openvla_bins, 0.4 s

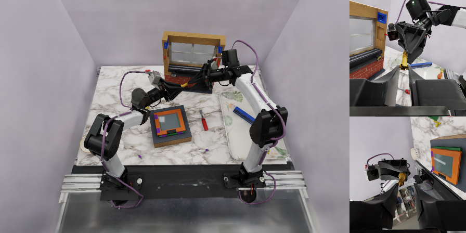R 81 -149 849, -91 6 41, 37 59 72, 32. L 26 -137 848, 87 -50 -4, 34 65 -68, 18. Camera 949, 0 -50 -87

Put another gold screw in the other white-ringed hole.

137 128 124 127 128 128 97 129 128 128 128 128 128 0
